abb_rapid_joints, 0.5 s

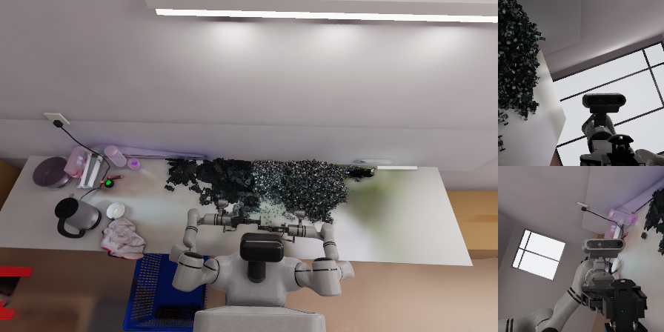R joints 7 109 -101 -59 -59 -88 132, 231 -18 196, 5 100 0, 34 -1 -94, 28. L joints -18 -114 90 50 67 93 -137, 258 -4 205, -2 -100 0, -33 1 94, 28. Camera -90 11 1431, 48 3 -88, 4 -100 -1
T_ROB_R: MoveAbsJ [7.2,109.4,-100.7,-58.8,-59.0,-88.0,131.9], vmax, fine, tool0;
T_ROB_R: g_MoveTo 28.1;
T_ROB_L: MoveAbsJ [-18.3,-114.5,90.2,50.2,67.4,92.9,-137.2], vmax, fine, tool0;
T_ROB_L: g_MoveTo 28.3;

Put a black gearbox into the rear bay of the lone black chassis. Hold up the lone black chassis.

T_ROB_R: MoveAbsJ [7.4,108.4,-101.8,-58.2,-57.7,-87.8,131.2], vmax, fine, tool0;
T_ROB_R: g_MoveTo 26.5;
T_ROB_L: g_MoveTo 43.3;
